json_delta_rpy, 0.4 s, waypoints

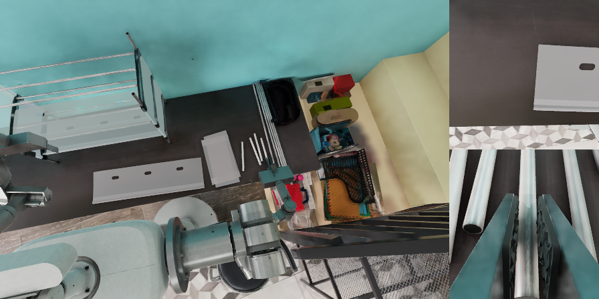R 308 -616 18, 84 2 -54, 3 -100 0, 10. L 483 418 310, 3 -3 -100, 0 -100 3, 94. Camera 70 -319 1260, 27 -5 -96, -20 -98 0

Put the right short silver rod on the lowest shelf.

{"right": {"position": {"x": 0.0, "y": 0.0, "z": 20.0}, "rotation": {"roll": 0.0, "pitch": 0.1, "yaw": 0.1}, "grip": 0.00}, "left": {"position": {"x": -0.4, "y": 0.1, "z": 0.0}, "rotation": {"roll": 0.0, "pitch": 0.1, "yaw": 0.0}}}
